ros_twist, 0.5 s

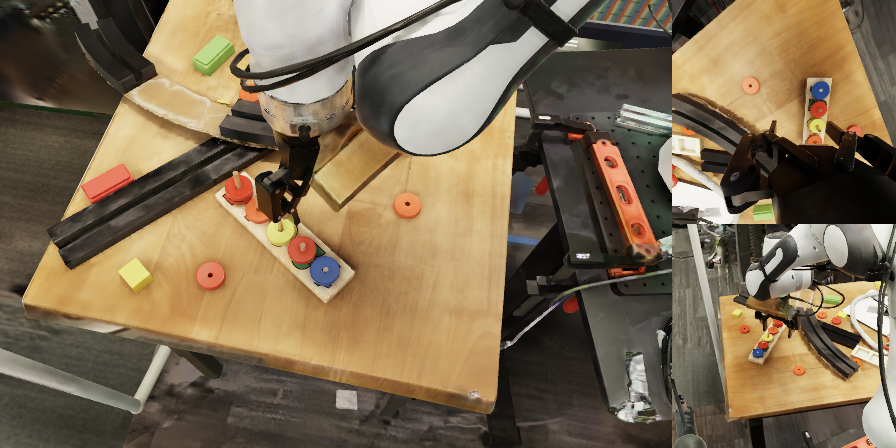R 549 93 78, -6 5 -100, 70 72 -1, 82. Camera 525 410 634, 1 -45 -89, -100 -1 0

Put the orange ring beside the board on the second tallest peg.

twist: {linear: {x: -0.139, y: -0.042, z: -0.075}, angular: {x: 0.15, y: 0.15, z: -0.02}}
gripper: {position: 0.082}
